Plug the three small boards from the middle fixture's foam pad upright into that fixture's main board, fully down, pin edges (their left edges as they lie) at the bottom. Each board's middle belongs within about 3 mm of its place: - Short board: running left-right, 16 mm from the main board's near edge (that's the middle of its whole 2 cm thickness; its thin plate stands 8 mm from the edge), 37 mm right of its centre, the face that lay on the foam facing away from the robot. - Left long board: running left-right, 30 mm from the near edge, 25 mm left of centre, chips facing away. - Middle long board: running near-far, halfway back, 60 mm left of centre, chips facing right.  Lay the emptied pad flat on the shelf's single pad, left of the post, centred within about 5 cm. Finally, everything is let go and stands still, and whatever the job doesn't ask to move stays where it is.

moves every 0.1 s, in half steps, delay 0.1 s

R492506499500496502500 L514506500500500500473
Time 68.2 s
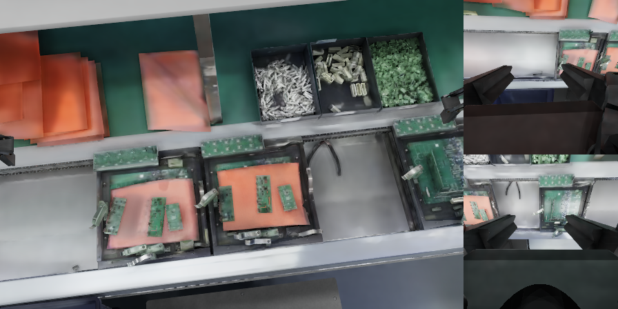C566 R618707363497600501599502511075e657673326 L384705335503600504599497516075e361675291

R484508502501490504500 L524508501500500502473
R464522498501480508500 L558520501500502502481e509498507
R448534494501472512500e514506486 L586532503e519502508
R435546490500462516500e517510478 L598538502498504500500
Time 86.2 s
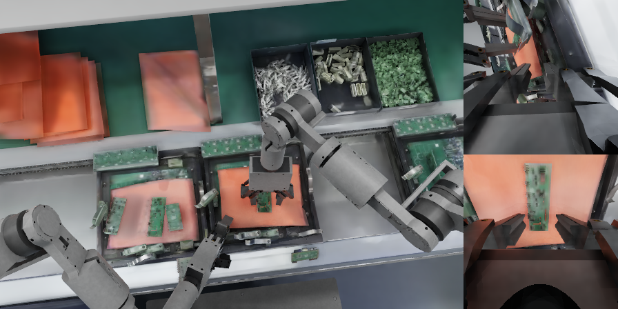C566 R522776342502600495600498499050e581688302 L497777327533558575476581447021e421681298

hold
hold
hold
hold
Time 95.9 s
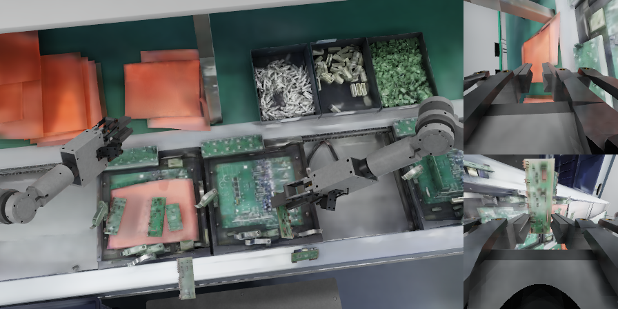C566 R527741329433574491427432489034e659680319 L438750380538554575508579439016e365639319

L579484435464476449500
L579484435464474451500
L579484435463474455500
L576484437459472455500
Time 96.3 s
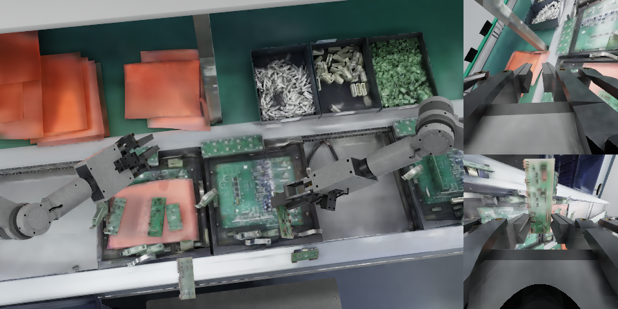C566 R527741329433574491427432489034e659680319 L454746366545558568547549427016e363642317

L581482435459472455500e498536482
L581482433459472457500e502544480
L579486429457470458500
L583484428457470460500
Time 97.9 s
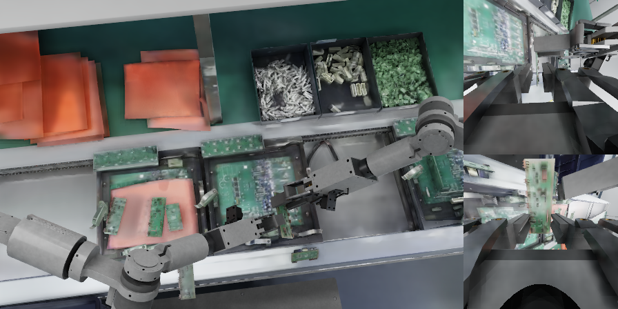C566 R527741329433574491427432489034e659680319 L524736318563567538570429508016e394679300

Le499506492
Le497506494
hold
hold
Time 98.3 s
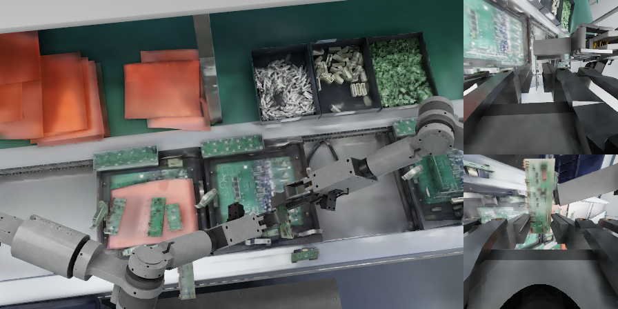C566 R527741329433574491427432489034e659680319 L524737319563567539570429509016e395680300

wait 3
L504506500
L506512501500498498500
L508512503
L511514505
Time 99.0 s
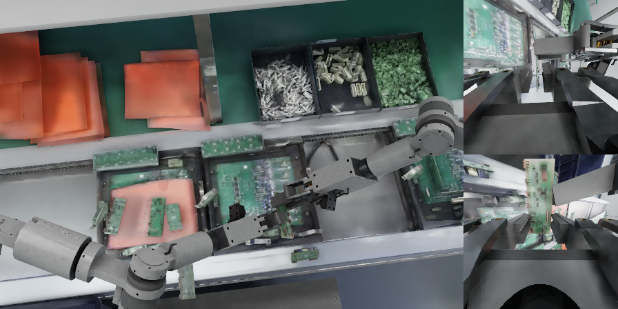C566 R527741329433574491427432489034e659680319 L525738319563567540570429509016e395681299

L507508505500500500483
L502500500500500500483
L500500500500500500493
hold
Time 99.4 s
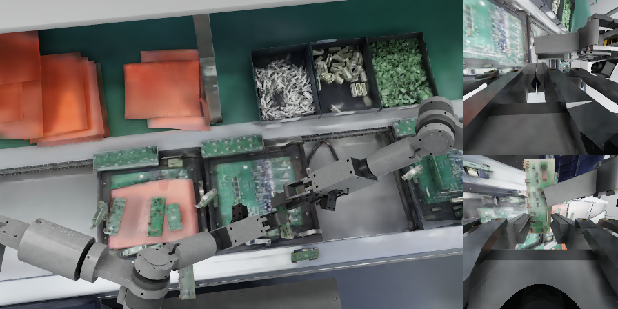C566 R527741329433574491427432489034e659680319 L526740320563567540570429509001e396681299

hold
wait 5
R500500500500500500519
R500500500500500500519
R500500500500500500515
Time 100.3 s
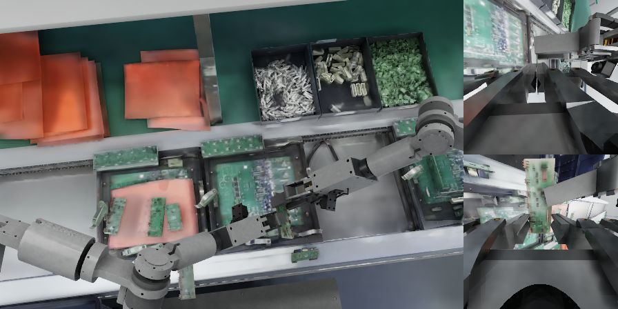C566 R527741329433574491427432488041e659680319 L526740320563567540570429509001e396681299

hold
hold
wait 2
R510488501
R522476503
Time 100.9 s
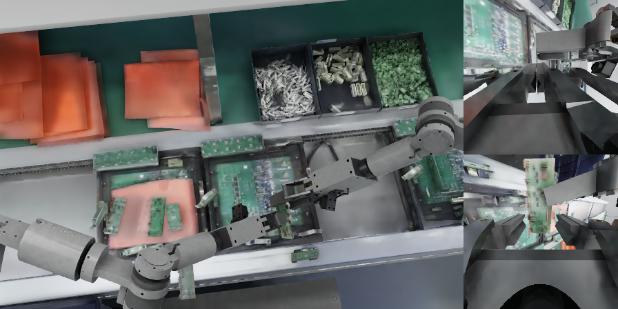C566 R528741329433574492427433489050e660679319 L526740320563567540570429509001e396681298

R536470500493506495465 L490510499
R547468498483512490465 L482520498
R535498490472522480475 L468530512498498514498
R518528482463530473495 L458536529499498528498
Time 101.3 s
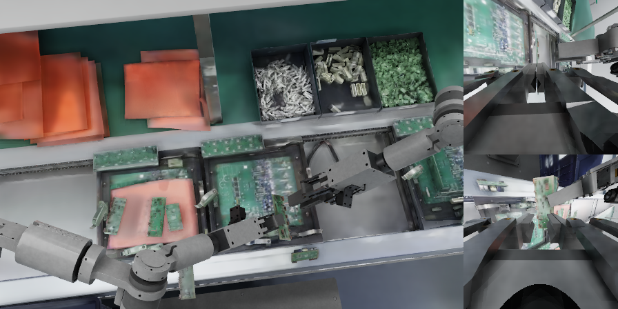C566 R537737328439578488421439507010e662677320 L522745320560570539573432510001e398679301

R511536475462532469505 L456530549497500544498
R513540475460536467500 L452528565495500558498e594432570
R511540475462538465500 L451526571492500562498e610428558
R513540473464540461500 L453526567488500561498
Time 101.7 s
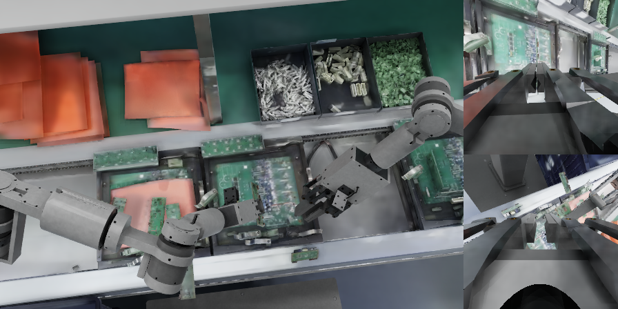C566 R540744323453586479416464541014e653679324 L512751331533587537591461511001e409670310

R511538475469540460500 L460536560489500553498
R509540475469540460500 L468546550488500545498
R505540476474540463500 L480560530493500525498
R503538478479538461500 L499566506499500506498
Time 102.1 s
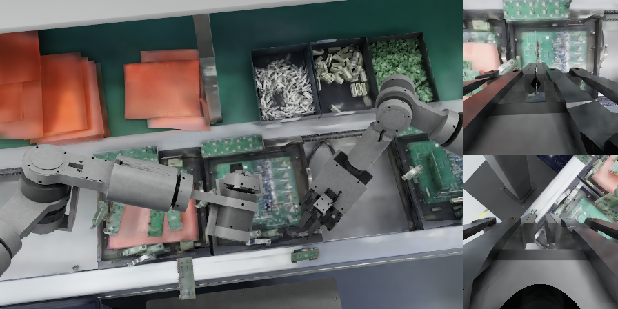C566 R542753318472591469430503571014e639682326 L504761343499596530599498512001e431659314

R502534480482534464500 L498552498
R500532482486530466500 L498530498
R500532482488530466500 L500514498
R500530482488532466500 L500504500
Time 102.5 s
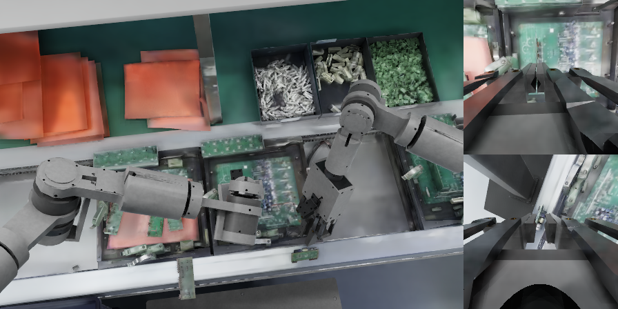C566 R543761314489592462456529585014e625684326 L503770343497596529599500512001e435662311

R502528484490530467500
R500528484492526467500
R499520488497518477500
R499510492499510488500
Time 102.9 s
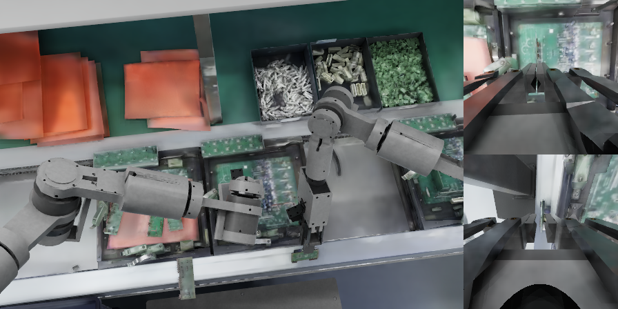C566 R544768311502590457484543589014e613685325 L503770344497596529599499512001e435662311

R500504496499506494500
hold
hold
hold
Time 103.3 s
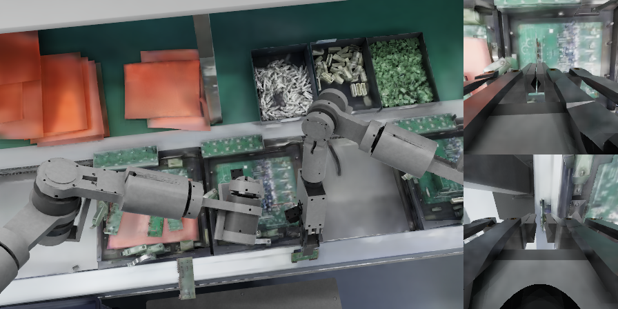C566 R544769311505590457490543590014e610685324 L503770344497596529599500512001e435662311

R500514498498496502500 L498502504
R500526496498492504500 L493502509
R499526492 L495500507
R499522488
R501512494500500500486
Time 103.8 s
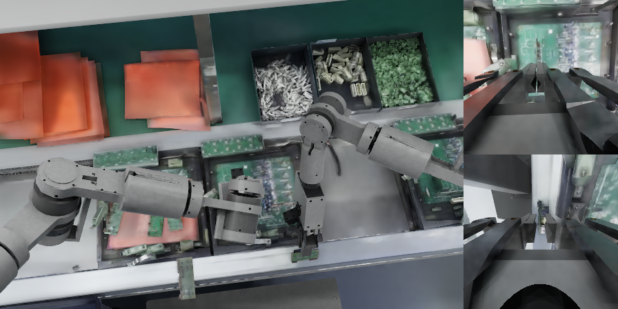C566 R543773310504590457486544589014e609686323 L503770344497596529599499511001e435662311

R500504498500500500486
R500500500500500500493
hold
hold
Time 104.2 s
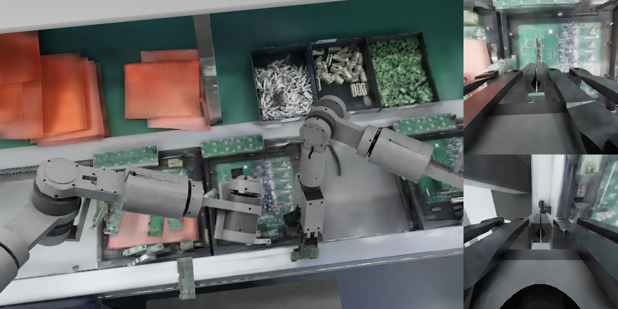C566 R544773310505590457486544589001e609686323 L503770344497596529599499511001e435662311

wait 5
L498502504
L493502507
L493500505
hold
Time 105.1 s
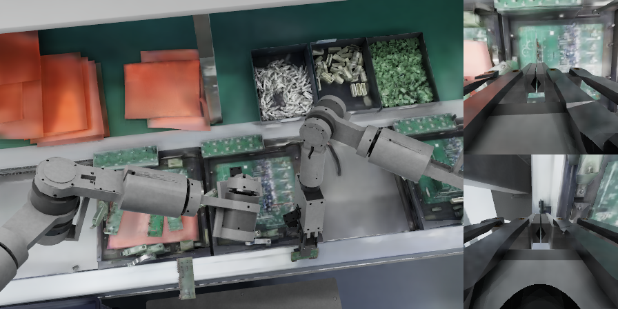C566 R544773310505590457486544589001e609686323 L502770345497596529599499511001e434662311

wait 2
L502502498
L502502498
L502502496
hold
L500504500
L500504500
L500504500
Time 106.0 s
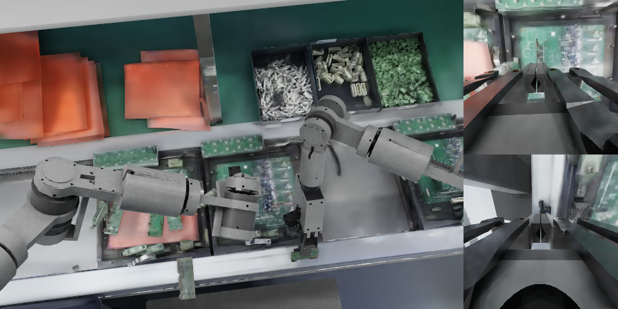C566 R544773310505590457486544589001e609686323 L502771346497596529599500512001e434663311

L500506500
L500506500
L500504500e501492504
L500504500e503492506
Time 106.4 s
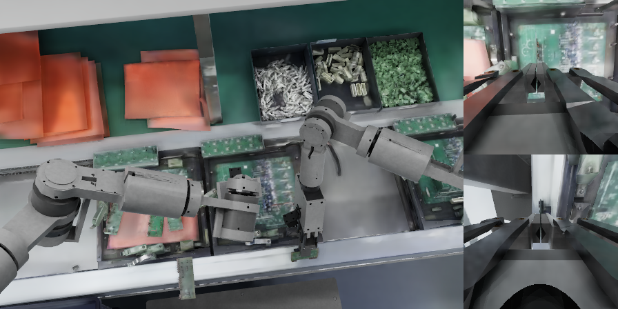C566 R544773310505590457486544589001e609686323 L502773345497596529599500511001e434663310

L500504500
L500504500
L500504500
L500504500
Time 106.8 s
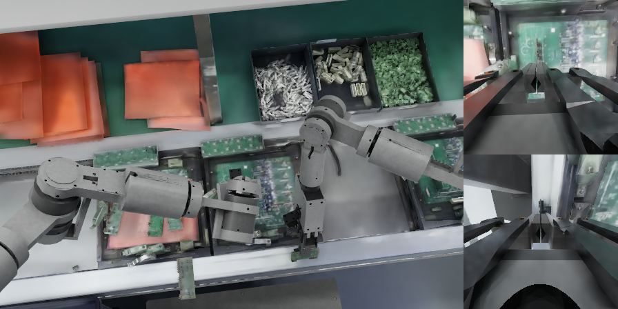C566 R544773310505590457486544589001e609686323 L502773345497596529599499512001e435662311

L500504500
L500504500
L500504502
L500506502
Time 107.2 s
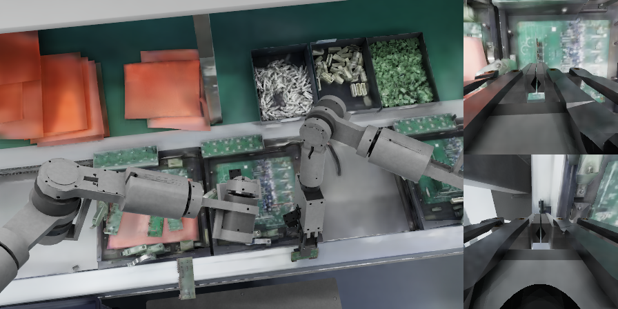C566 R544773310505590457486544589001e609686323 L502774345497596529599499512001e435663310

L500506500
L500504498
L500504500
L500504502
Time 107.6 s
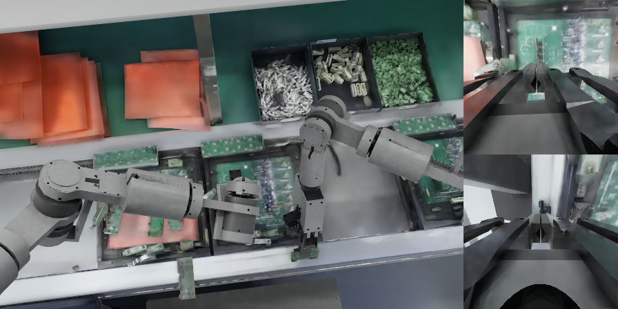C566 R544773310505590457486544589001e609686323 L502775345497596529599499512001e436663310

L500504502
L500506500
L500506500e503492504
L500500500
